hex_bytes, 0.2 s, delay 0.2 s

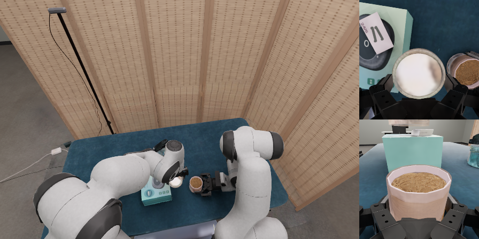R 90 1086 455, -97 25 5, 5 0 100, 75. L -28 966 433, -1 100 -2, 94 1 34, 80. Camera 1106, 0 73 68, 100 1 0

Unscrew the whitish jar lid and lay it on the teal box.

80080080080080080095C830695803800800800860
